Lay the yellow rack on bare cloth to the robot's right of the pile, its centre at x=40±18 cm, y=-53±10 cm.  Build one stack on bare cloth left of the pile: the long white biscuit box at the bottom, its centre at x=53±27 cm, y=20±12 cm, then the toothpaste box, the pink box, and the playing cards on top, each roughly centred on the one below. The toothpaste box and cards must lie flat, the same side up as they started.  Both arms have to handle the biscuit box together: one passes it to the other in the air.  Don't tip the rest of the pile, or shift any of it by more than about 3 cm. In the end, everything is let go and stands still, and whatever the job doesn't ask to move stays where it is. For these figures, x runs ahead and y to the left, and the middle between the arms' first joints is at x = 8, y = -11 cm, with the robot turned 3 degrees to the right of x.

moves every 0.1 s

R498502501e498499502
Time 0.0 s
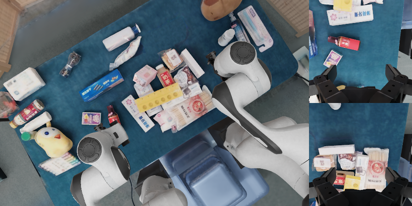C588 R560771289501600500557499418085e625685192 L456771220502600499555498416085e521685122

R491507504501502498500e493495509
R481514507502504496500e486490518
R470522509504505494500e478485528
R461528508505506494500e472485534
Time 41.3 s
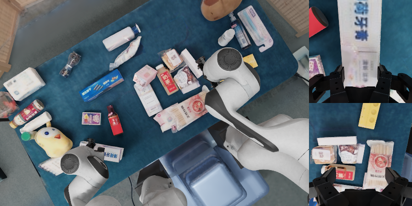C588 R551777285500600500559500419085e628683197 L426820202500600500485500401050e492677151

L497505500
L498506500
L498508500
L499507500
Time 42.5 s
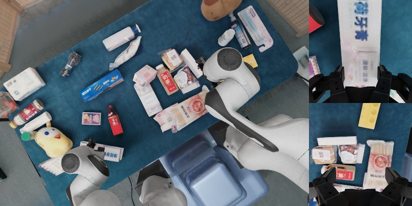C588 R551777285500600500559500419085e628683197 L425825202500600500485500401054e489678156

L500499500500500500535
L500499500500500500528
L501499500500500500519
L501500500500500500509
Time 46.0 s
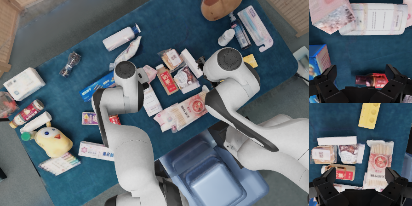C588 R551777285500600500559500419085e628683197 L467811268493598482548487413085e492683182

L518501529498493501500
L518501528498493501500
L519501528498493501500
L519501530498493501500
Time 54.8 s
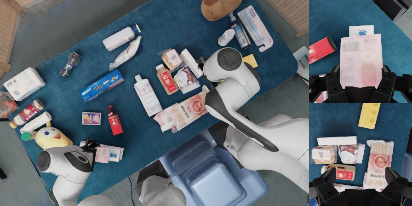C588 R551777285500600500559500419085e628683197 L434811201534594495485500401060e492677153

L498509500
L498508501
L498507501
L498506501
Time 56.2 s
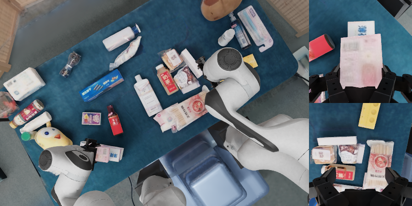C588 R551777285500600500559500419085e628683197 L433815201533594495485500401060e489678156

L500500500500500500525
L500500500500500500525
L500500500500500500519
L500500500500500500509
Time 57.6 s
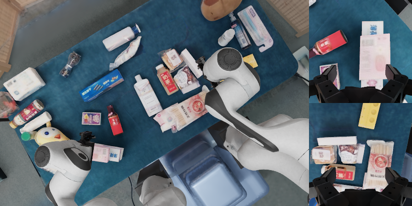C588 R551777285500600500559500419085e628683197 L430801210524597497488500401085e496677150

L489499530500498506500
L488501529500498505500
L489503529500498505500
L490508530500498506500
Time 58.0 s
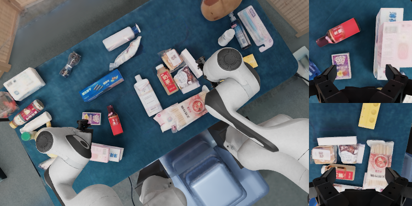C588 R551777285500600500559500419085e628683197 L425802221518598498490500401085e492677156

L490512529501498506500
L491518524501498506500
L492521522500498506500
L494525519500498506500
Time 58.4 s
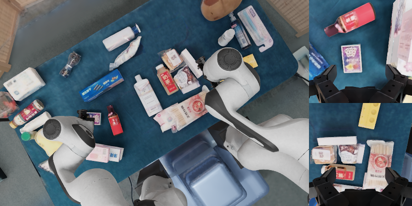C588 R551777285500600500559500419085e628683197 L422808232509600499493500400085e487679165

L494527517500498506500
L493529512501498506500
L495527511501499506500
L498517507500499504500
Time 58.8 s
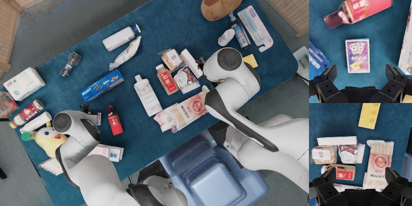C588 R551777285500600500559500419085e628683197 L419821238501600500495500400085e482682175

L499513504
L498512503
L498516503
L499514504
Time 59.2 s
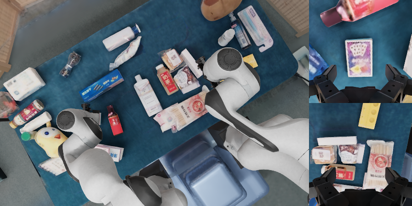C588 R551777285500600500559500419085e628683197 L419827239500600499495499400085e479685180

L499506503
L499504501
L499506500
L500508501
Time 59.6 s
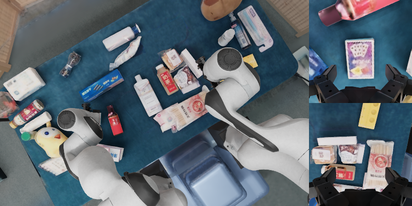C588 R551777285500600500559500419085e628683197 L419830239500600499495499400085e478686182

L500507501
L500506501
L499505501
L499502501
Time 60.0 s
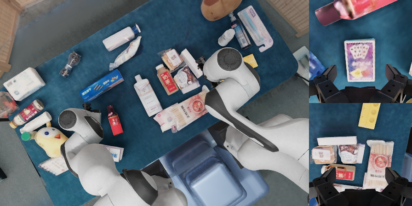C588 R551777285500600500559500419085e628683197 L419832239500600499495499400085e477687183

hold
hold
hold
hold
L501504500
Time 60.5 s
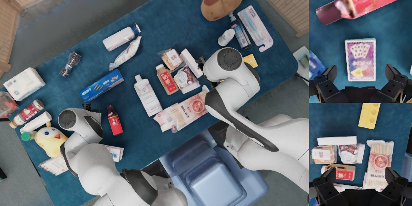C588 R551777285500600500559500419085e628683197 L419832240500600500495500400085e476687184

L501509500500498500500
L500515500
L499516501
L499513502
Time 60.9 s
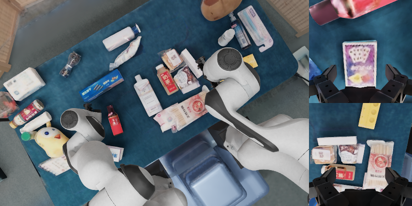C588 R551777285500600500559500419085e628683197 L419837240500600499497499400085e474689186

L499509502
L499507501501499500500
L499507500
L499508500
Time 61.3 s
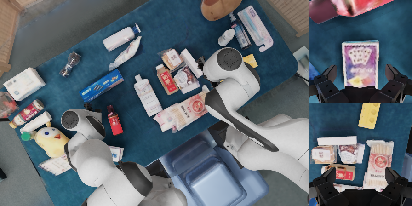C588 R551777285500600500559500419085e628683197 L419840240500600500498500400085e473690188

L500508501
L500506502
L499503501500500500460
L498501500500500500460
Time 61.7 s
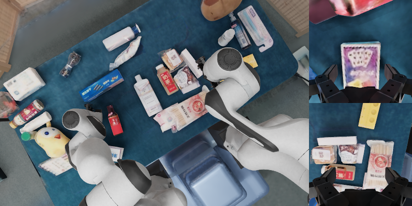C588 R551777285500600500559500419085e628683197 L419842240500600500498500400077e472692189

L499501500500500500460
L500501501500500500460
L500501501500500500460
L500501501500500500460
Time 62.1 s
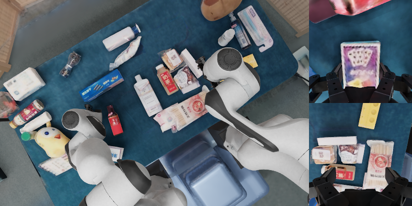C588 R551777285500600500559500419085e628683197 L419842240500600500498500400058e472691189

L500501501500500500460
L500501501500500500460
L500492500
L500482500
L500460499
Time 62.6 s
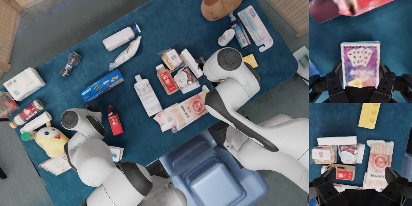C588 R551777285500600500559500419085e628683197 L418838240500600501498501400058e474689186

L501444497499502500490
L504438491499503500490
L505442487499503500490
L507452480500503500490
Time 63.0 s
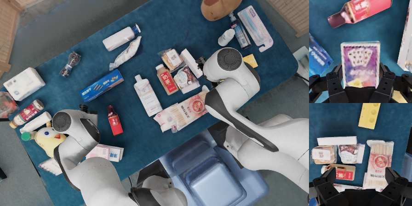C588 R551777285500600500559500419085e628683197 L419816239500600500494500400058e484681172

L509458477500503500490
L511469473500503500490
L511477471
L511487468499502500490
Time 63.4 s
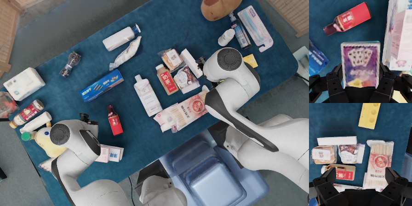C588 R551777285500600500559500419085e628683197 L424802228500600500490500400058e495677155

L512492466
L513496466500502501490
L513497466
L513500465500502500490
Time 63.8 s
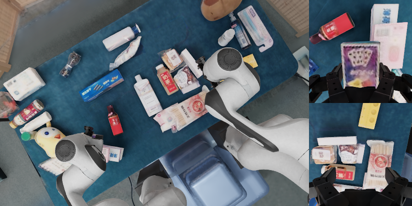C588 R551777285500600500559500419085e628683197 L429800214500600500488500401058e502677144

L512501468
L508500480500502500490
L506502484
L505505484
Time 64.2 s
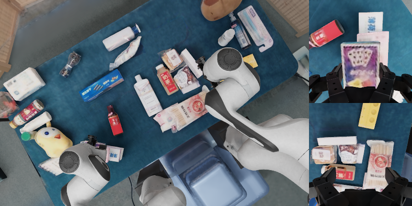C588 R551777285500600500559500419085e628683197 L432801206500600499486500401058e508678137

L506507482
L505504487
L504502492
L502504496
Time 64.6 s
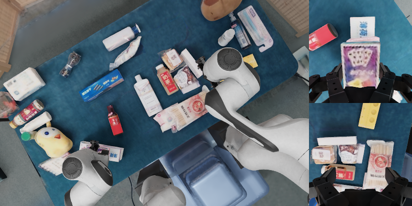C588 R551777285500600500559500419085e628683197 L434803202500600500486500401058e510679135

L501506498
L500508498
L500508498
L500507498
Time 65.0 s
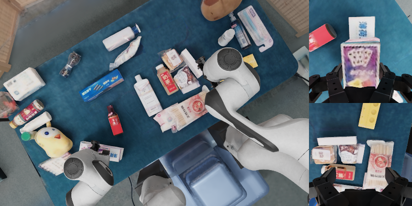C588 R551777285500600500559500419085e628683197 L434806201500600500486500401058e509679136

L500507499
L500504499
hold
hold
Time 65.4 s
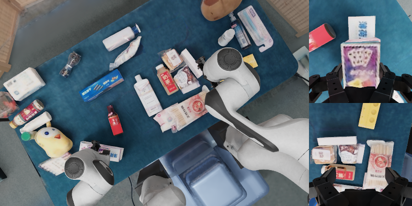C588 R551777285500600500559500419085e628683197 L434808201500600500486500401058e508678137

hold
L500499499500501501527
L500499499500501501527
L500500499501500500527
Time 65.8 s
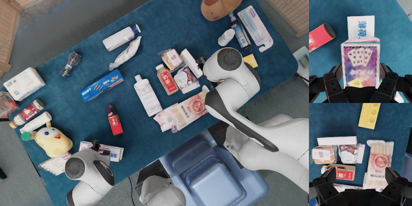C588 R551777285500600500559500419085e628683197 L434807201500600500485500401065e508679137

L500500500500500500520
L501491500500500500511
L501482501
L500463499
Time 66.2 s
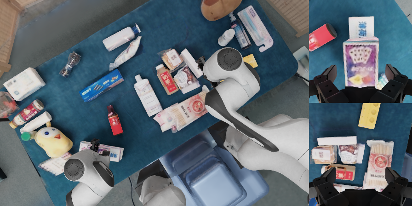C588 R551777285500600500559500419085e628683197 L434802201499600500485500401085e511680133

L500451499
L501457500
L502472500
L501493500
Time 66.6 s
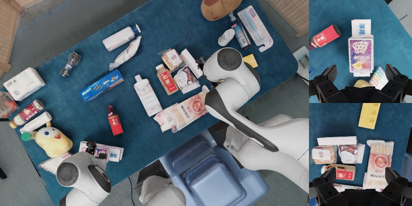C588 R551777285500600500559500419085e628683197 L434788201499600500485500401085e519683126

L500498500
hold
hold
hold
